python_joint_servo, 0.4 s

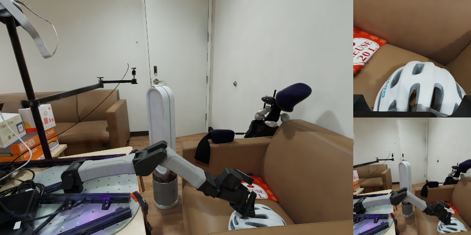R joints -4 172 133 7 -10 -18, 692 -30 -106, 84 12 -53, 25 -95 17, 47. Camera 351 -575 508, 8 95 -30, 100 -10 -3
arm.servo_j([-0.067, 3.009, 2.325, 0.122, -0.180, -0.319])
arm.gripper.move(0.047)

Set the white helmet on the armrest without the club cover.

arm.servo_j([-0.050, 2.879, 2.170, 0.145, -0.161, -0.316])
arm.gripper.move(0.003)
